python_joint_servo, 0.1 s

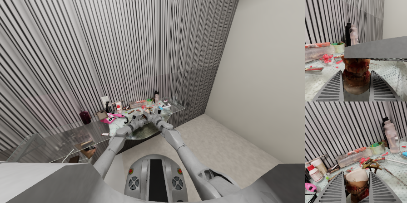R joints -76 5 -19 -79 19 -13 3, 452 80 73, 87 44 -22, 34 -86 -38, 63. L joints 76 7 6 -68 -3 -4 -25, 456 91 19, 86 -47 -21, -48 -88 0, 70. Base. Camera -234 25 594, 86 0 -50, 0 -100 0
right.servo_j([-1.333, 0.090, -0.330, -1.382, 0.340, -0.229, 0.049])
right.gripper.move(0.063)
left.servo_j([1.333, 0.127, 0.107, -1.181, -0.056, -0.074, -0.430])
left.gripper.move(0.070)
base.move(0.000, 0.000, 0.000)

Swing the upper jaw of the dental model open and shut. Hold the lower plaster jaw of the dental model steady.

right.servo_j([-1.321, 0.103, -0.291, -1.458, 0.404, -0.391, 0.026])
right.gripper.move(0.053)
left.gripper.move(0.062)
